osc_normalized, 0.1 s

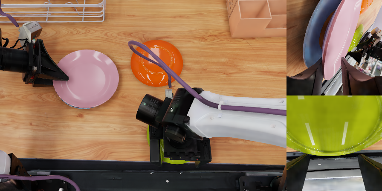R 70 -62 16, -10 -4 -99, 1 -100 4, 84. L 279 242 50, 13 -81 -57, 12 -56 82, 25. Camera -8 14 698, 35 2 -94, 1 -100 -1

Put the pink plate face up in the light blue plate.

[0.020, 0.003, 0.008, 0.000, 0.000, 0.000, -1.00, -0.009, 0.059, 0.011, 0.004, 0.003, -0.001, 0.38]
